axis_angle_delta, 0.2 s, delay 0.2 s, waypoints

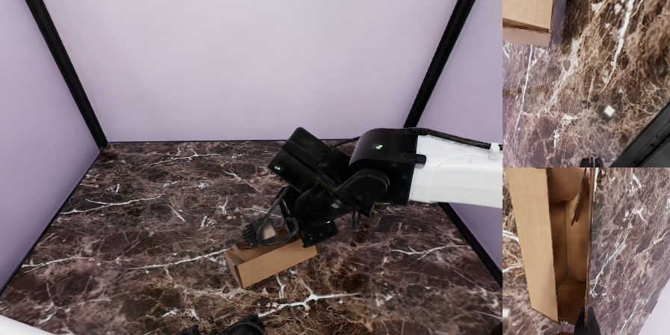R 223 -67 170, 39 27 -88, 81 36 47, 1. L 53 88 71, 63 0 -78, -69 -48 -55, 0. Camera -87 1 580, 76 0 -65, 0 -100 -1

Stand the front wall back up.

right position: 0.0 0.0 0.0; rotation: 0.47 -0.80 0.38 0.3; gripper: 0.0
left position: -0.1 -3.6 1.4; rotation: 0.52 -0.72 -0.46 24.2
